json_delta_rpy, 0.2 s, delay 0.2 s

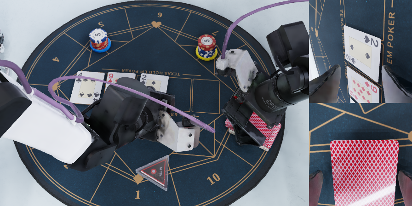R 309 -156 24, 22 47 -86, 87 -49 -4, 85. L 342 42 39, 68 -51 -53, -59 6 -80, 44. Camera -127 16 731, 56 2 -83, 4 -100 0

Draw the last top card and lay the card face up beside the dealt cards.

{"right": {"position": {"x": 0.8, "y": 0.3, "z": 34.3}, "rotation": {"roll": 0.2, "pitch": -0.1, "yaw": 0.0}, "grip": 1.00}, "left": {"position": {"x": 1.0, "y": 8.4, "z": 25.4}, "rotation": {"roll": -5.8, "pitch": 2.0, "yaw": 5.2}, "grip": 0.58}}
